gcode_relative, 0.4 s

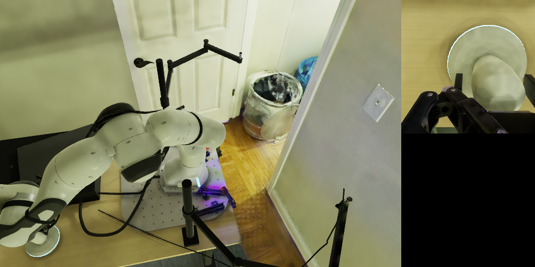R -630 -186 31, 0 0 -100, 100 0 0, 70. Camera -94 -653 1073, 12 62 -78, 98 -19 0

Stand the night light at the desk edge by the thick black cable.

G91 G1 X0.0 Y-0.2 Z-0.1 A-0.2 B0.1 C0.1 S13.5
